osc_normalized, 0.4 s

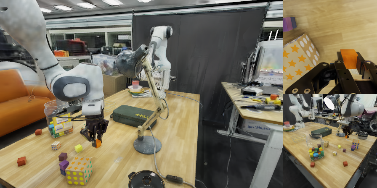R 523 -61 92, -1 1 -100, 100 -7 -1, 25. Camera 155 -488 490, 83 46 -30, 49 -87 2

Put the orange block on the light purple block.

[-0.241, 0.146, 0.079, 0.000, 0.001, 0.053, 1.00]
